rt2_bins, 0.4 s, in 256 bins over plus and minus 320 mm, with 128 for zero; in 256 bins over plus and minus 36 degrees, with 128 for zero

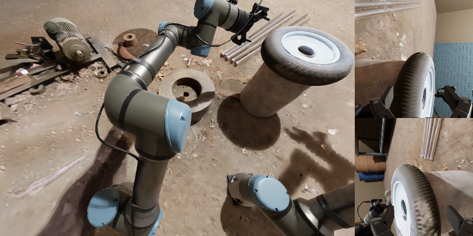R 490 -789 426, 57 68 -47, -31 -36 -88, 88. L 639 -379 421, 14 -92 -37, 7 -37 93, 88. Camera 63 28 772, 44 -2 -90, -7 -100 -1

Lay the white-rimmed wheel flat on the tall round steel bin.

1 128 128 128 128 128 128 0 128 128 128 128 128 128 0
